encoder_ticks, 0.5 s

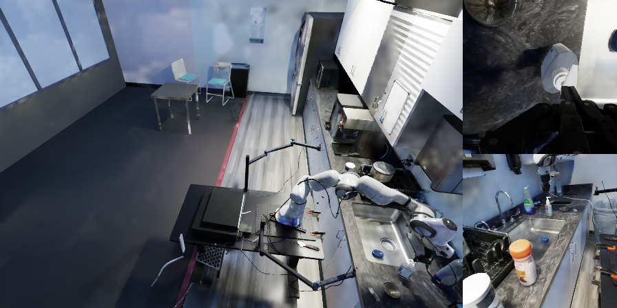R joints -29 38 -5 -68 2 106 -32, 621 -404 184, -1 0 -100, 4 100 0, 3. Camera -367 -1227 1500, -9 79 -61, 99 12 0
1712,2482,1991,1278,2073,3255,1685,3

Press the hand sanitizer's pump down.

1710,2436,1992,1273,2076,3215,1683,72
